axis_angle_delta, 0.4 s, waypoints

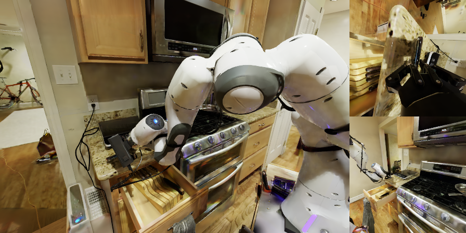R 751 186 31, 73 0 -68, 68 0 73, 21. Camera 151 541 450, 56 -76 -32, -80 -60 1

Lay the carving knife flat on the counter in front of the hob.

position: -0.2 0.0 -0.1; rotation: 0.16 0.95 -0.28 0.2; gripper: 0.0
